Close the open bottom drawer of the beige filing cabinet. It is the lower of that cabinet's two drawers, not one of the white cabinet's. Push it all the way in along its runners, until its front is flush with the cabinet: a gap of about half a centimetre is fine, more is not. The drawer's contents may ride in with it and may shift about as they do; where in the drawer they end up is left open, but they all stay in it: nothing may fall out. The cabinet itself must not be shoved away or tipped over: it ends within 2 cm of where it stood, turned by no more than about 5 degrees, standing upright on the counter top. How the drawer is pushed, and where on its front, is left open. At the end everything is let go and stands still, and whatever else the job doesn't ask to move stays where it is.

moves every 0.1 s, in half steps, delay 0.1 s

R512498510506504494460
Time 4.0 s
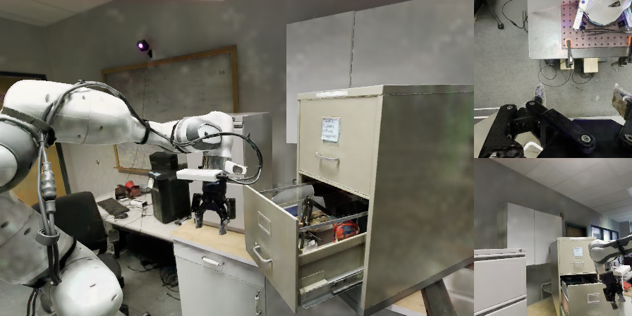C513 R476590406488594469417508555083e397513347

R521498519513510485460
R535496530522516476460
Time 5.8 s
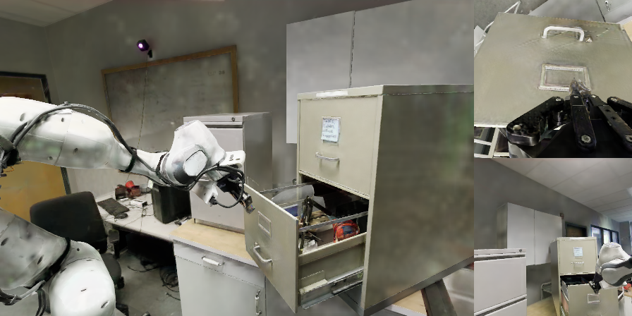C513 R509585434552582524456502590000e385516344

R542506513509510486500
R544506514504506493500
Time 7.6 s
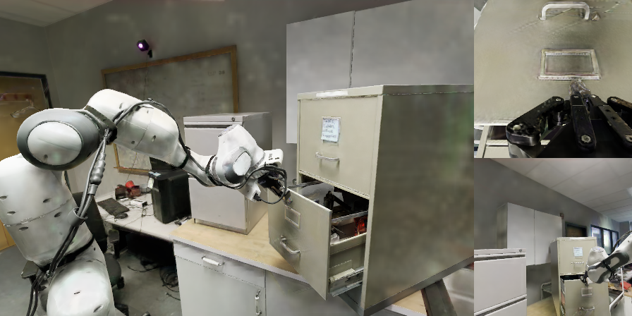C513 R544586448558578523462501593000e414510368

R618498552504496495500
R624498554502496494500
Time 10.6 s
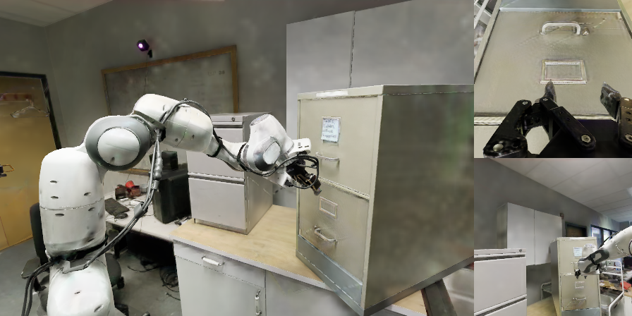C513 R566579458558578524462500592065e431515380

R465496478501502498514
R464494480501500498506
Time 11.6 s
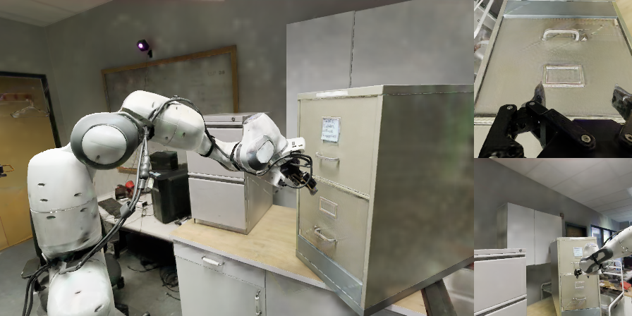C513 R562578456558578524462500592083e427513377

R487500489
R488498490
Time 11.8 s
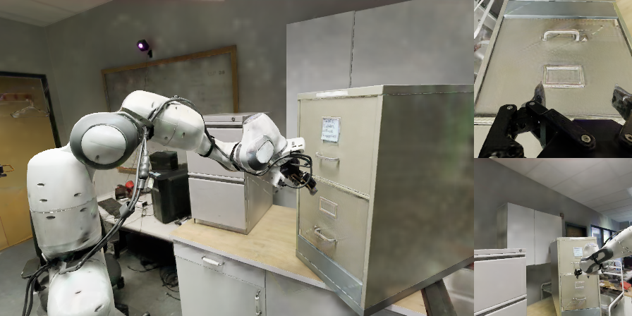C513 R561578456558578523462501592083e427513377

R490498493
R495498496
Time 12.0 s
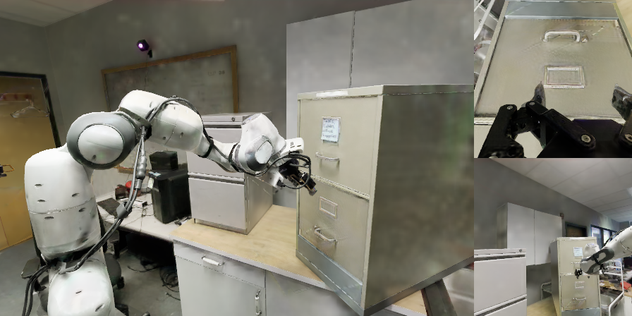C513 R560578455558578523462501592083e426513376

hold
hold
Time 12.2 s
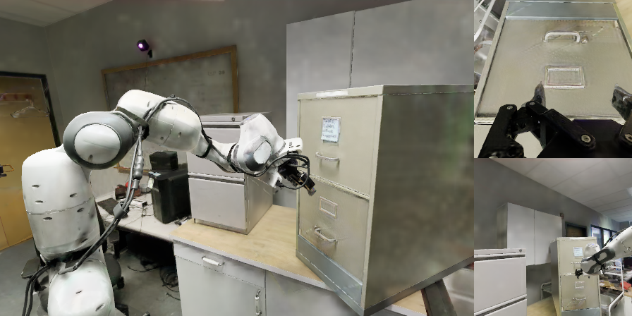C513 R560578454559578523462501592083e425513376

R504502501
R504502501
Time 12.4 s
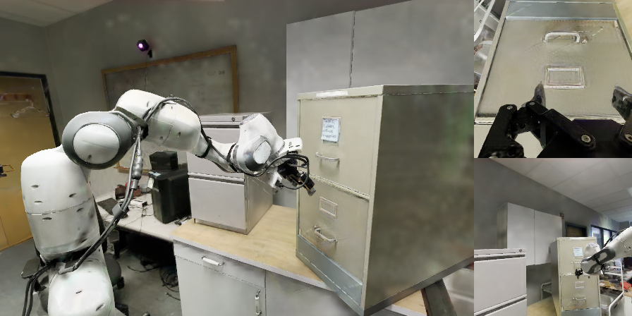C513 R559578454559578524462501592083e425513376

R504502501
R503500503
R503500503
R503500503
R503500503
R503500503
R503500503
R504500501
R504500501
R504500501
R504500501
R504500501
R504498501
R504498501
R504498501
hold
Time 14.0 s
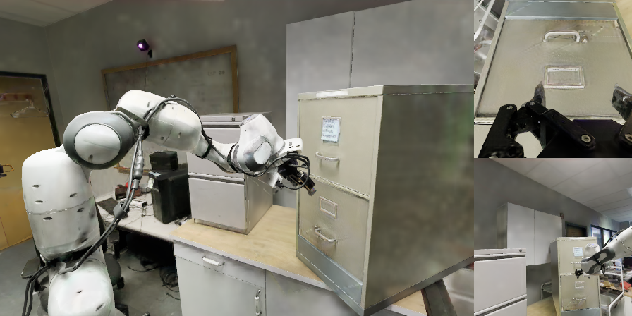C513 R560578454559577524462501592083e425513376

done
